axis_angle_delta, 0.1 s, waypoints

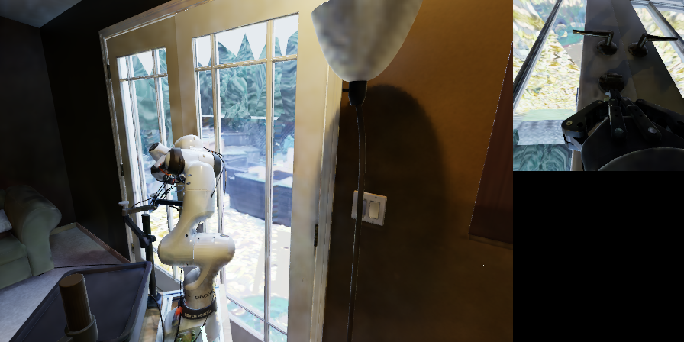R -60 772 339, 43 45 -78, -71 71 2, 0. Camera 30 -791 813, 21 95 -25, 98 -22 0

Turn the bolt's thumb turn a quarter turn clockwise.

position: -1.1 -0.1 0.4; rotation: -0.80 -0.08 0.60 1.7; gripper: 0.0
